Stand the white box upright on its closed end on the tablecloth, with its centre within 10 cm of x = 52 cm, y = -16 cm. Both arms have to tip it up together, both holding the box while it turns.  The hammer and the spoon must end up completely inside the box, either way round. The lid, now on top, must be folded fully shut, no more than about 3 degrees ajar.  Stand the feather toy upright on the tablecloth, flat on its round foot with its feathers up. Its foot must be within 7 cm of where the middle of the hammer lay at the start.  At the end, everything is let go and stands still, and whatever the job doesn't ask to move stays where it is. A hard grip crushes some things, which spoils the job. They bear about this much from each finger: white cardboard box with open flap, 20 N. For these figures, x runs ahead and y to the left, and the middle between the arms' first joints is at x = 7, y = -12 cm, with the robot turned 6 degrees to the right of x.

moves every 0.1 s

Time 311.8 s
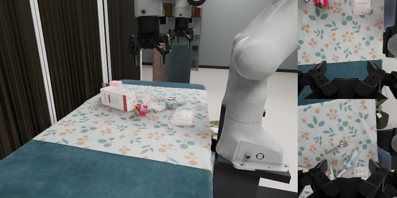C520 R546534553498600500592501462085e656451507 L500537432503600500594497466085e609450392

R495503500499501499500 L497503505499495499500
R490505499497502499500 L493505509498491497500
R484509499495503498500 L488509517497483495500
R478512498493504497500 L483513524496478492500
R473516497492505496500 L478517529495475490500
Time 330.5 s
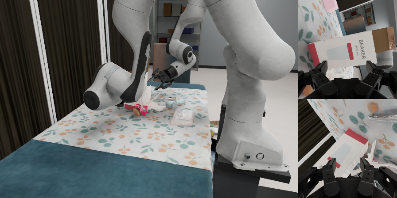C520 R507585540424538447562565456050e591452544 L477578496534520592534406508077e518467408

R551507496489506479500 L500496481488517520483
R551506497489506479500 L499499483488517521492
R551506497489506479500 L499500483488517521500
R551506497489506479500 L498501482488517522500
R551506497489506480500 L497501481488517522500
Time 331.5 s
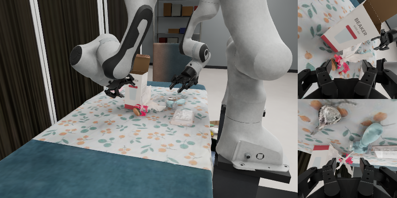C520 R538591536436553444572515432050e602446538 L476575484545559567574433510065e531456412

R521501501497502492500 L500503490495509510500
R520502502498501492500 L500504490495508509500
R519502502498501493500 L500505490496508509500
R518502503499501493500 L500504491496507508500
R517502503499501494500 L500504491496507508500
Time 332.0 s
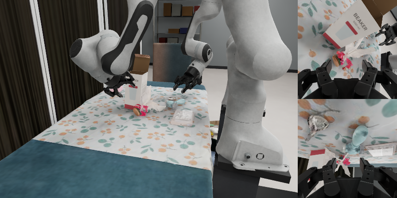C520 R543592535438554443571506430050e604446538 L475575482544565562579439507065e533455413

R517502502499501494500 L501503492496506508500
R517501502499500494500 L501503492496506508500
R516501503500500495500 L501503492496506507500
R512501504501500496500 L501503493497505506500
R509500504 L500503494498505504500
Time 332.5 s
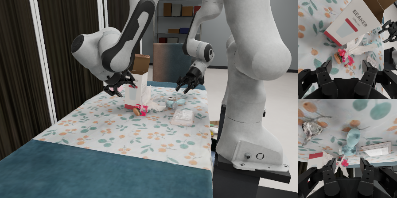C520 R547592535440555442570501428050e605446537 L476574481543569558582443507065e535454413

R507500504 L500503495498504504500
R507500504 L500504496499504503500
R507500504 L500504496499503503500
R505500503 L500503497499503503500
R503499502 L500502498
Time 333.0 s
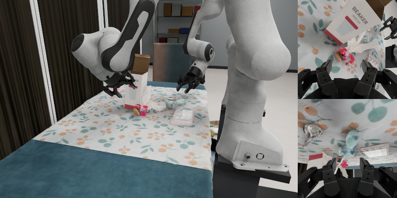C520 R548592536441557443570500429050e606445537 L476575480543571556584445505065e535454413

hold
hold
hold
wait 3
R503508499499502500500
R505514499499505500500
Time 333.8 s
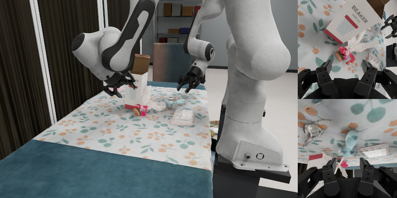C520 R549592536441557443570500428050e606445536 L476575479543571556584446504065e536454413

R508524499500508500500
R509530499500510501500
R508530498500509501500
R504529498500507501500
R499526499501505501500
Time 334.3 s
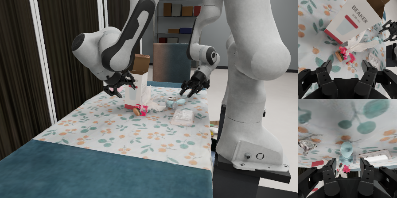C520 R553599534437557448563499422050e602448542 L476575479543571556584446504065e536454413

R495523499501504501500
R493519501501503502500
R490517501
R488516500
R487516499
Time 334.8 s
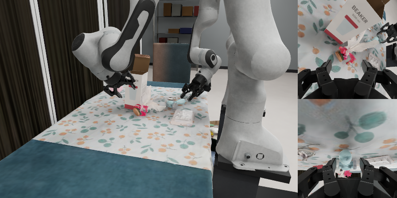C520 R553604534435558451560499420050e597451547 L476575479543571556584446504065e536454413

R486516497
R487514496
R487511496
R488509497
R488507497
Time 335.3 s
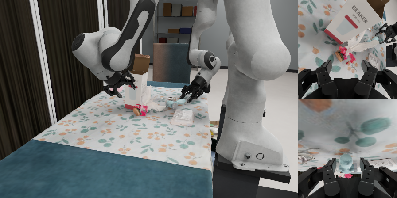C520 R553606534435558451560499420050e594453549 L476575479543571556584446504065e536454413

R489506497
R489506497
R491506497
R494505498
R497503499
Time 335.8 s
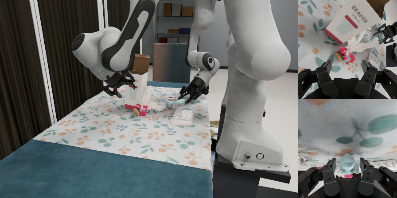C520 R550608533434557451560500420050e592454551 L476575479543571556584446504065e536454413

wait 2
R501498501
R501498501
R501498501
R501498501
R501498501
R501498501
R501498501
R501498501
R501498501
R501498501
R501498501
hold
